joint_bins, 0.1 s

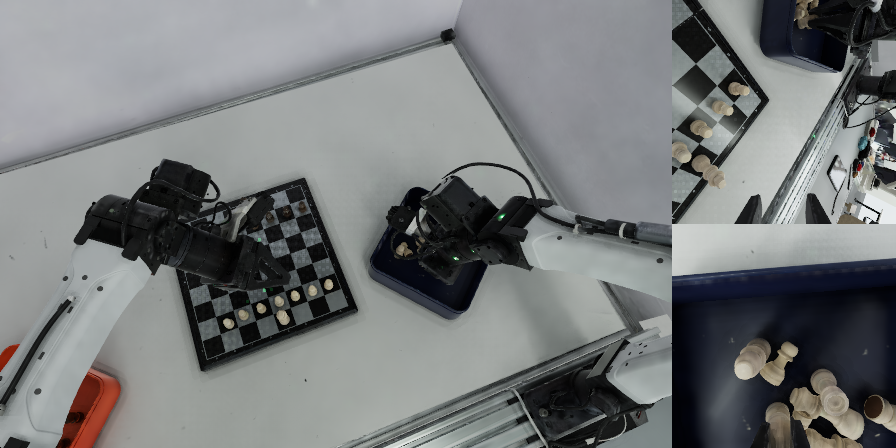R joints 25 95 51 -28 -3 -10, 298 -251 40, 25 18 -95, 58 -82 0, 11. L joints -37 135 126 -71 49 -6, 318 11 161, -36 -66 -66, -42 -52 74, 25. Camera 127 -12 771, 36 -14 -92, -36 -93 0

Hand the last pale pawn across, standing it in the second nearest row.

130 124 125 125 129 130 0 128 128 128 128 128 128 71
